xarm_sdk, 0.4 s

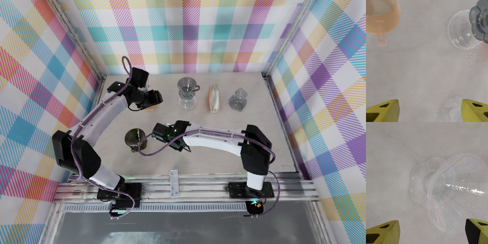R 222 9 126, 47 -9 -88, 73 -52 44, 53. L 374 145 213, 46 -26 -85, 13 -93 35, 50. Camera -108 0 854, 50 1 -87, -1 -100 -1
right.set_servo_cartesian([221.6, 9.0, 125.6, 153.4, -10.5, 59.6])
right.set_gripper_position(488)
left.set_servo_cartesian([374.0, 144.6, 212.6, 157.4, -22.8, 17.3])
left.set_gripper_position(454)

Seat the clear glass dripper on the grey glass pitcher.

right.set_servo_cartesian([221.9, 4.5, 124.3, 151.9, -10.0, 59.8])
right.set_gripper_position(491)
left.set_servo_cartesian([376.7, 144.8, 213.9, 157.1, -23.4, 17.6])
left.set_gripper_position(460)
